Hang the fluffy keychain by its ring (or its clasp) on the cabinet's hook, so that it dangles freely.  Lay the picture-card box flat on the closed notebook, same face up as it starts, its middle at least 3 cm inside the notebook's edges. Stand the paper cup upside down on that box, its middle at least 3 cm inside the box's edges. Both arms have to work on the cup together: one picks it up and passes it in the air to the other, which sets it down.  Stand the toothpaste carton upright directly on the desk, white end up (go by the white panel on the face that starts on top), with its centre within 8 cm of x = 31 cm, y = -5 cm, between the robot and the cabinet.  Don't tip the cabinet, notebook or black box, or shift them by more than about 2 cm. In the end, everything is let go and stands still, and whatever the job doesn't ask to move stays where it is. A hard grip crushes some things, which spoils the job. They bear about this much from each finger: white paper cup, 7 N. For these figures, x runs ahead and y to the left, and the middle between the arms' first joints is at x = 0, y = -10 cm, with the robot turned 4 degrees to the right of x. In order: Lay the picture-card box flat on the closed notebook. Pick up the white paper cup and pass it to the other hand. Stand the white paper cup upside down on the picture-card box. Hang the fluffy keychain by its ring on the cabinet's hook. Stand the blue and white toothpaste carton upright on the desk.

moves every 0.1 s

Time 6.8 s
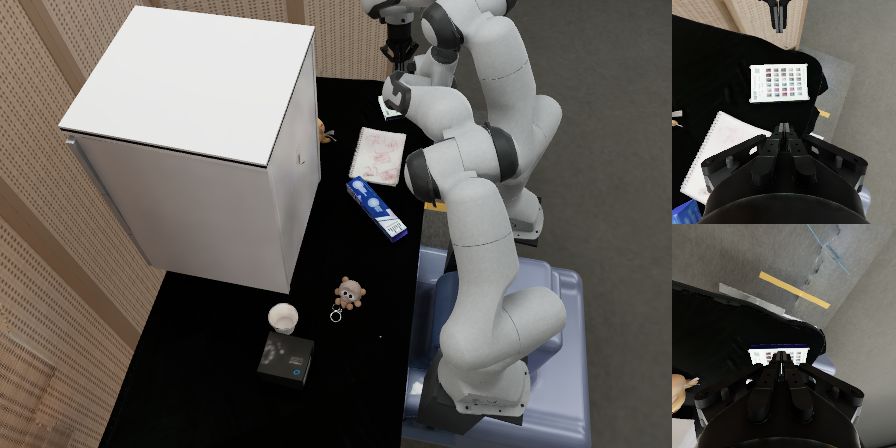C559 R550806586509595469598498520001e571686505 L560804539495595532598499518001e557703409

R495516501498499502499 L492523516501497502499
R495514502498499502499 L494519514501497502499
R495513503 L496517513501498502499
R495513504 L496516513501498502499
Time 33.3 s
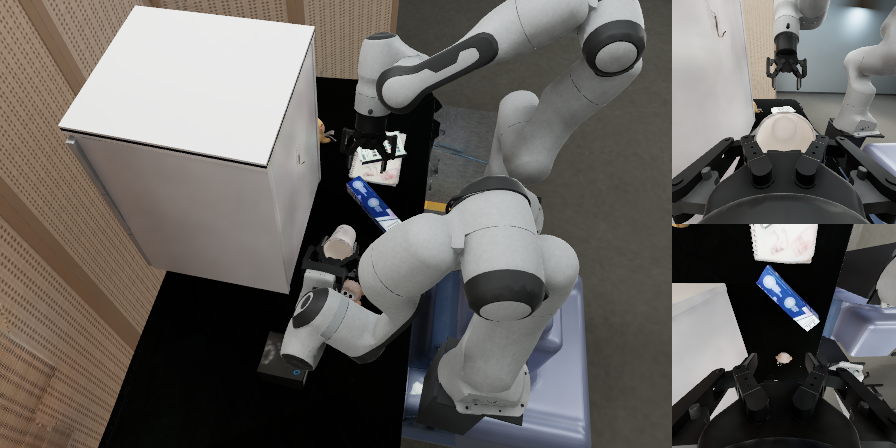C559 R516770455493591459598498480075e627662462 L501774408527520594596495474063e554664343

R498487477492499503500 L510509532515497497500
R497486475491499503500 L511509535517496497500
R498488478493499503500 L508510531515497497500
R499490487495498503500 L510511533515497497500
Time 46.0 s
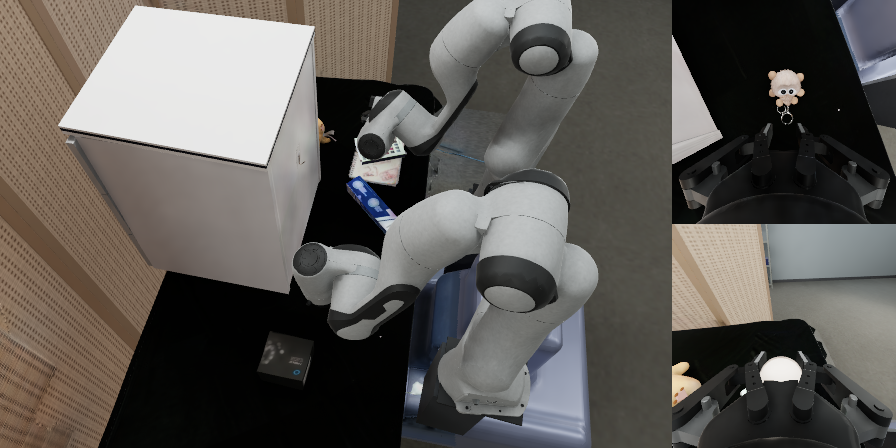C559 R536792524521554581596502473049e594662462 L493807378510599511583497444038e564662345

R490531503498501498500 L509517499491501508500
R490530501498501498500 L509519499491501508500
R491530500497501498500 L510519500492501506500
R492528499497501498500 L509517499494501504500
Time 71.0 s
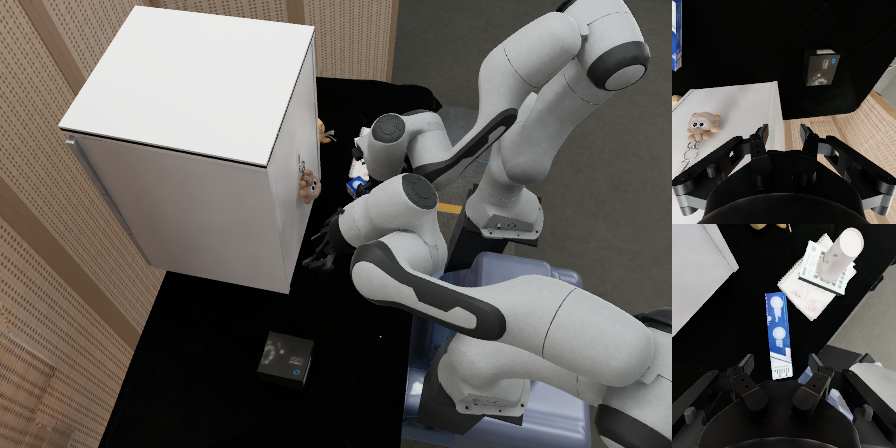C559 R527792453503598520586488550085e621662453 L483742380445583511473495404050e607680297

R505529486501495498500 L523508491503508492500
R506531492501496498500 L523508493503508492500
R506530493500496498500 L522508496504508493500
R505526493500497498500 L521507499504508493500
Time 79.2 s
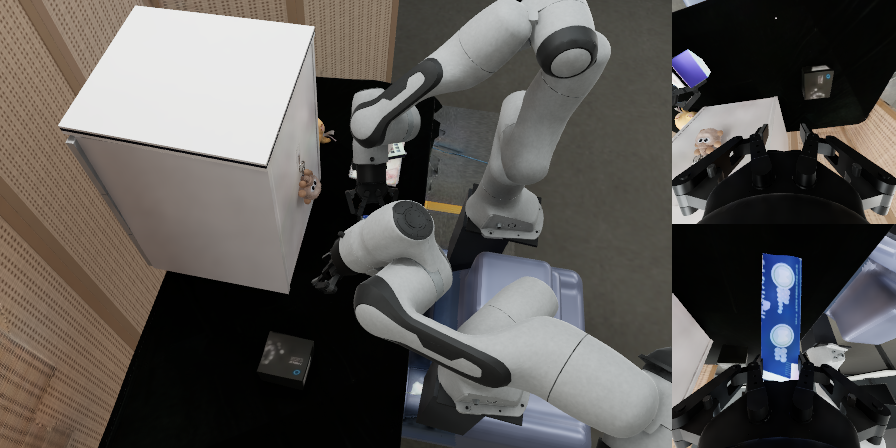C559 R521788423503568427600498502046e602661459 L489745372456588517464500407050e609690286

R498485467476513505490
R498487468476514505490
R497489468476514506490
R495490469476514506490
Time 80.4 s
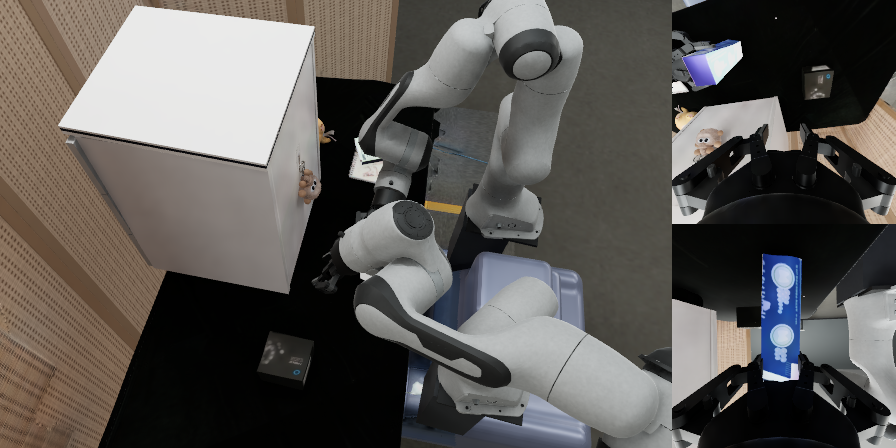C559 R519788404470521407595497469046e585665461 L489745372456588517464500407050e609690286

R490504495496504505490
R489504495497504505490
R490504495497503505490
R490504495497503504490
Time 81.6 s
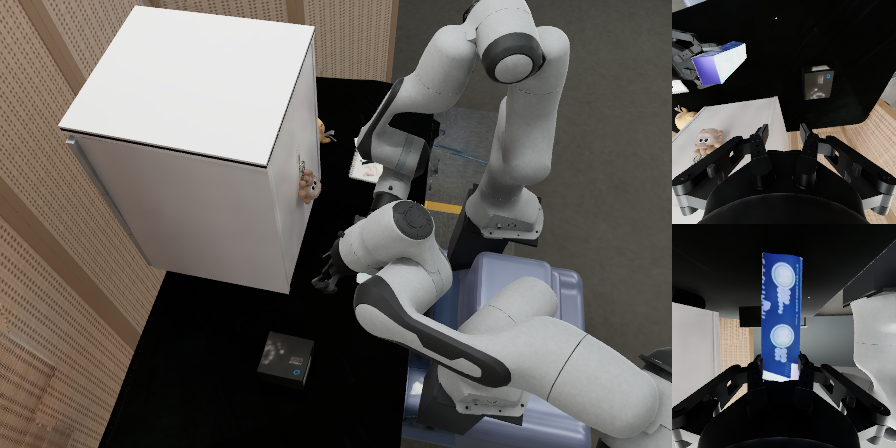C559 R517791403467516407594499466046e578667461 L489745372456588517464500407050e609690286

R496500498
R498500499
hold
hold
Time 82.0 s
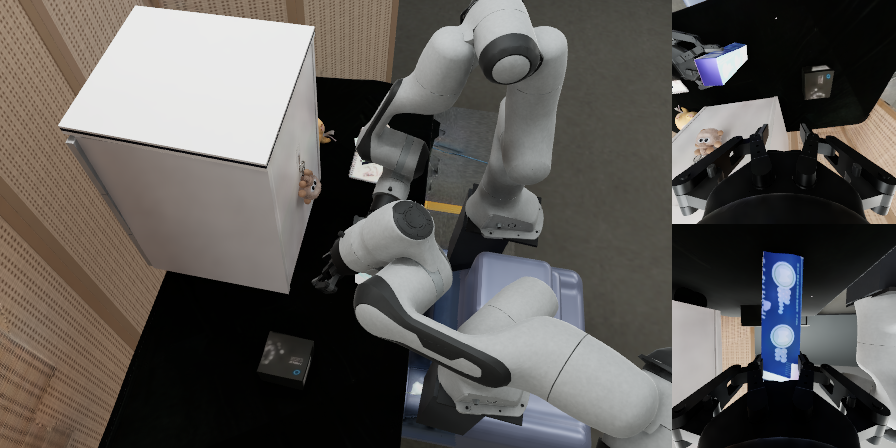C559 R517791403466515407594500465046e577668461 L489745372456588517464500407050e609690286

hold
hold
hold
R501500500501499499539
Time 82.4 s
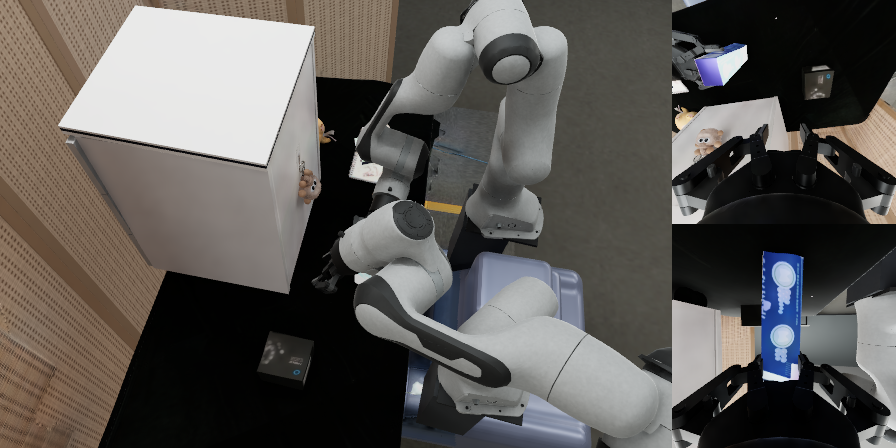C559 R517791403466515407594500465046e577668461 L489745372456588517464500407050e609690286

R501500500501499499539
R501501500501499499539
R502499500500499499527
R503499499500500499514
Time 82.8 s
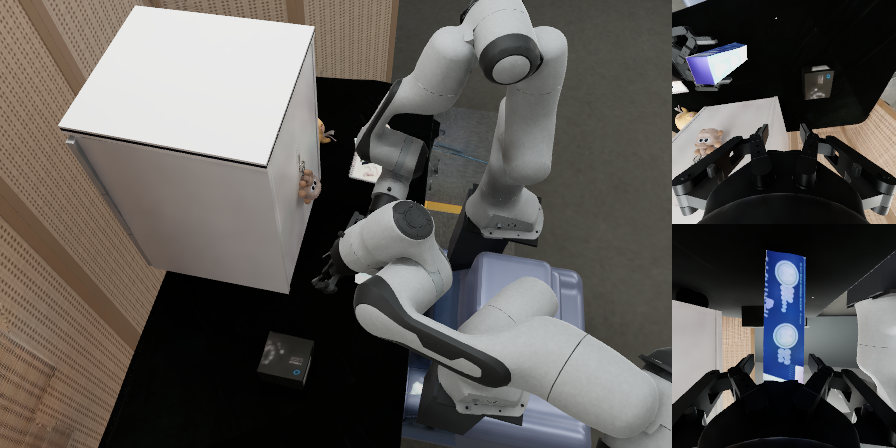C559 R516791403466516408594501465084e577668461 L489745372456588517464500407050e609690286

R503499499
R503499499
R502498500
R502498500
R502498501
R502498501
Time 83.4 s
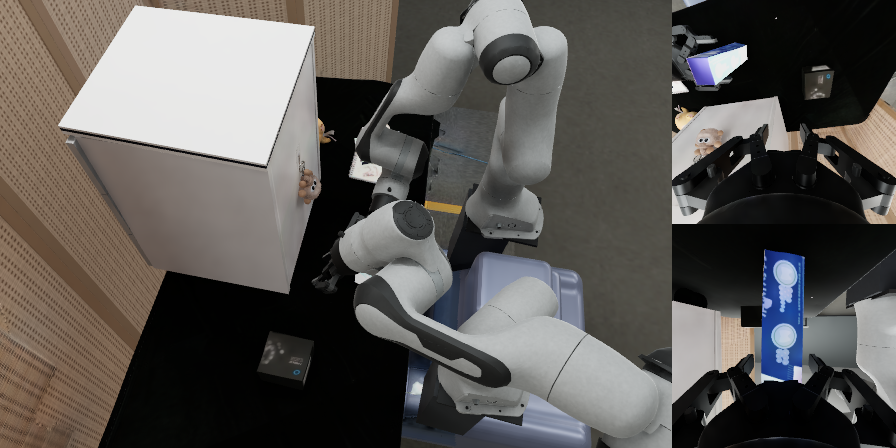C559 R516791403466517407594500466085e577668461 L489745372456588517464500407050e609690286

R502498501
R502498501
R506496512
R509494524
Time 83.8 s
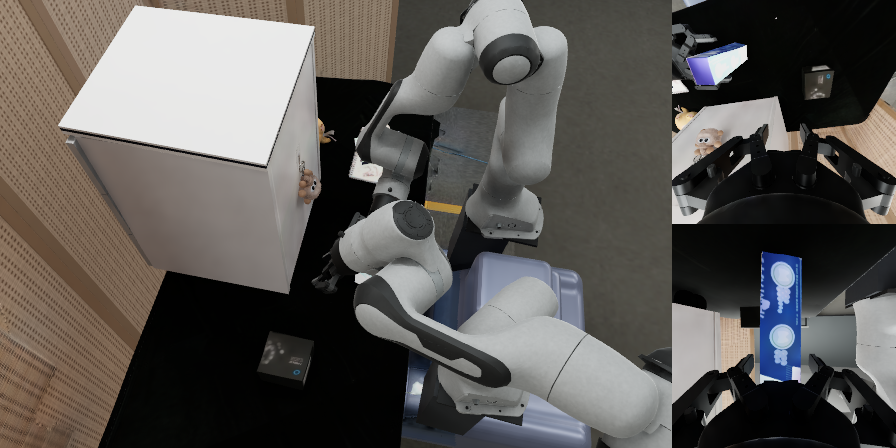C559 R517792403466517407594499466085e578667462 L489745372456588517464500407050e609690286

R513491536
R515487543
R515485542
R512485530
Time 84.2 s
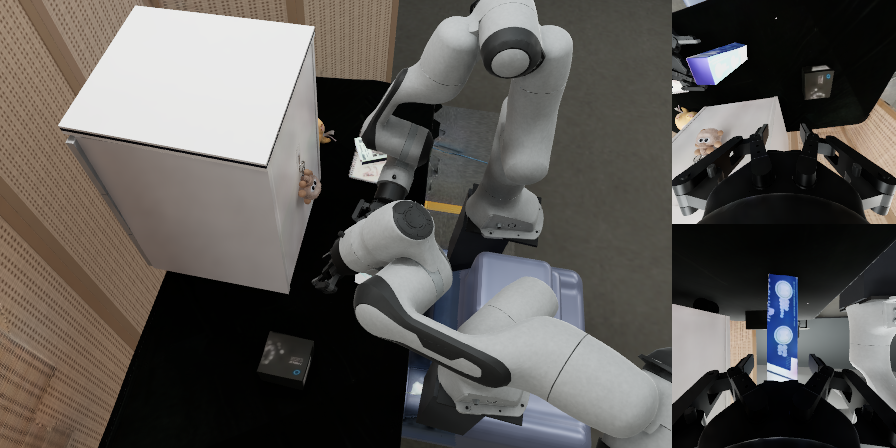C559 R520791414465519408594499465085e581666465 L489745372456588517464500407050e609690286

R511486523
R511487518498498501500
R510488517498498501500
R509488517498498501500
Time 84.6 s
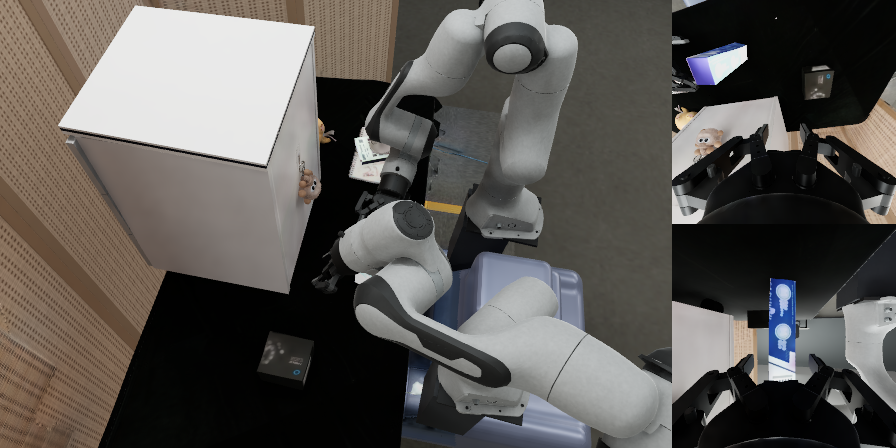C559 R522790419466519408594499465085e584665466 L489745372456588517464500407050e609690286

R508489516
R508489515
R508489514
R508489513
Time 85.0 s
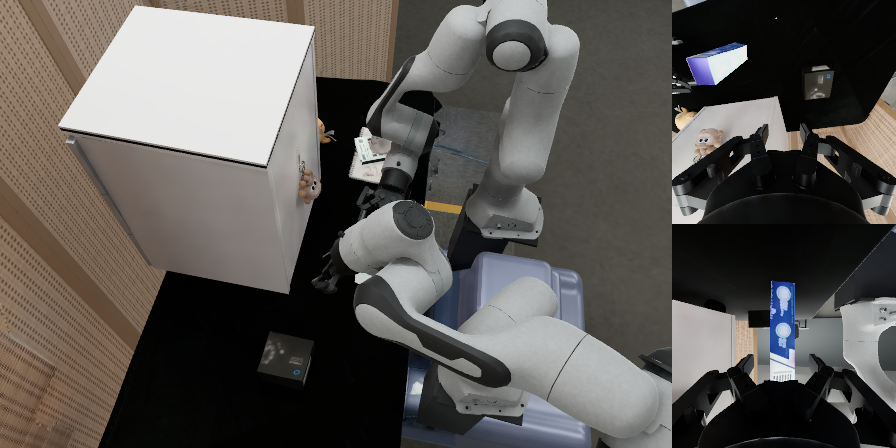C559 R523789422466519408594499465085e585665467 L489745372456588517464500407050e609690286

R508489513
R507490510
R506491508
R505491506
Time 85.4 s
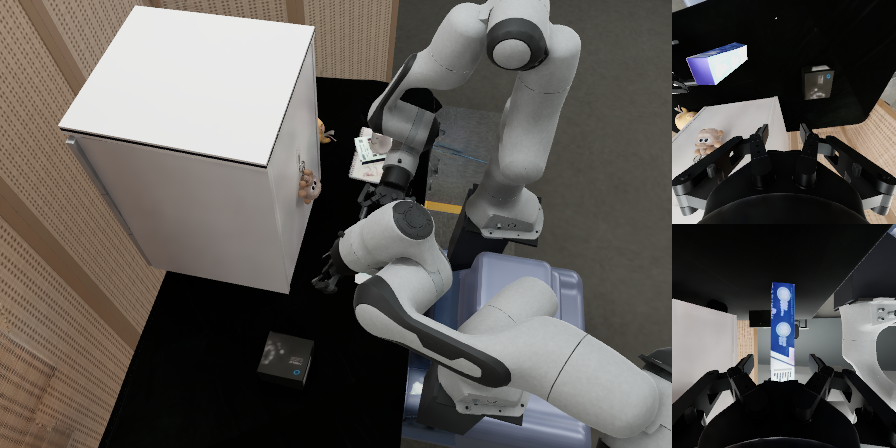C559 R524789424466519408594499465085e586665468 L489745372456588517464500407050e609690286

R505491505
R505491505
R505492505
R504493505
R503495503
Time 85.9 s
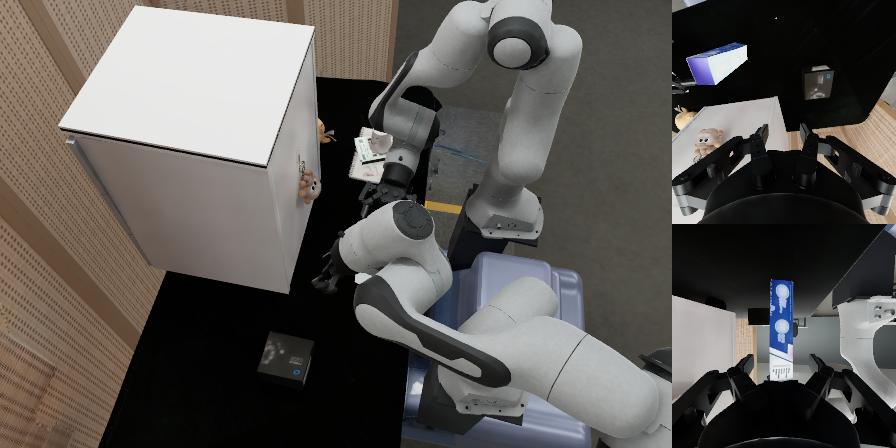C559 R525787425467517407594500466085e587664468 L489745372456588517464500407050e609690286

R502497501
hold
hold
hold
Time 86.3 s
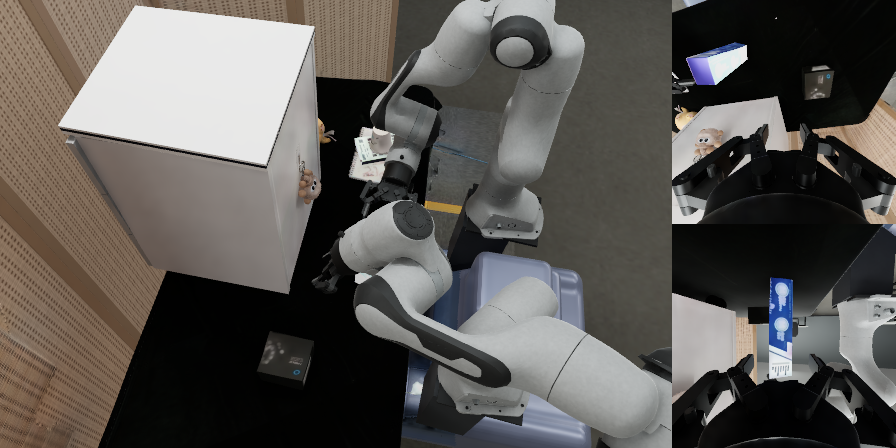C559 R525786425466517407594500466085e588664468 L489745372456588517464500407050e609690286

hold
hold
hold
hold
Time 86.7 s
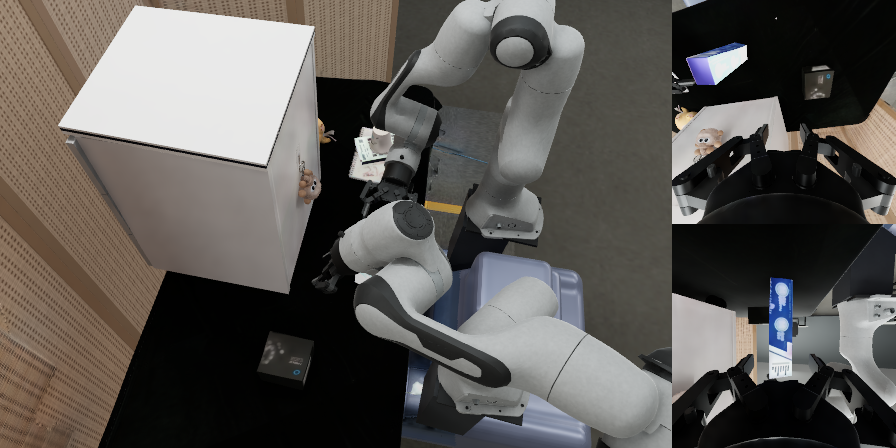C559 R525786425466517407594500466085e588664468 L489745372456588517464500407050e609690286

hold
hold
hold
hold
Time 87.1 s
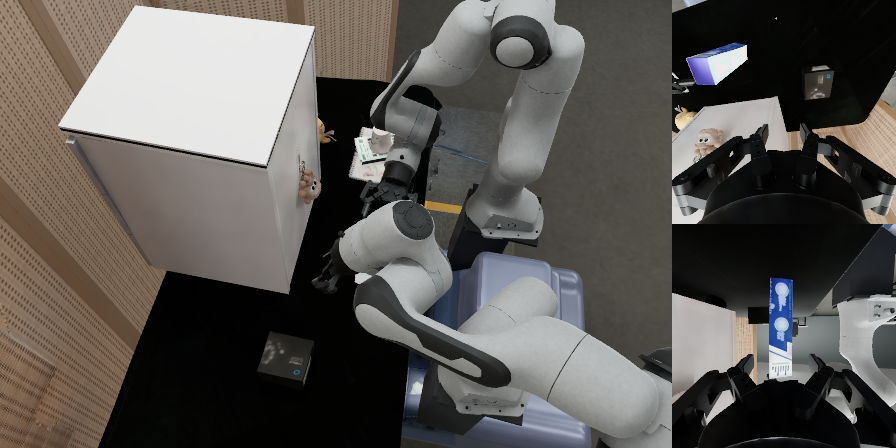C559 R525786425466517407594500466085e588664468 L489745372456588517464500407050e609690286

hold
hold
hold
hold
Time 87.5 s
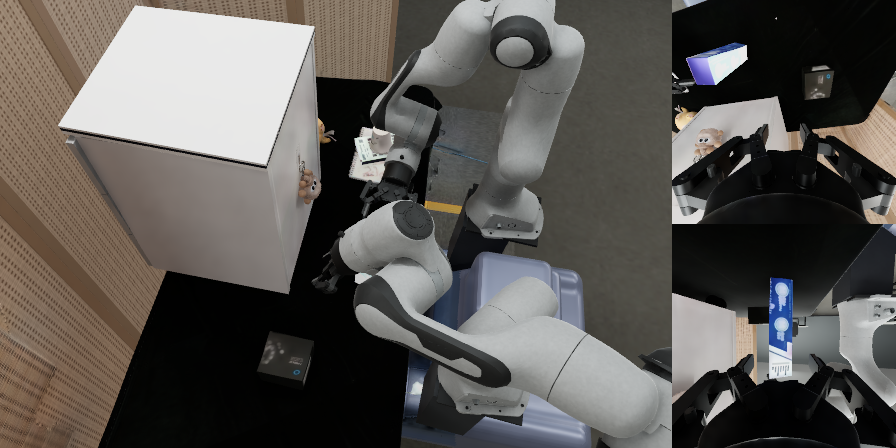C559 R525786425466517407594500466085e588664468 L489745372456588517464500407050e609690286

done
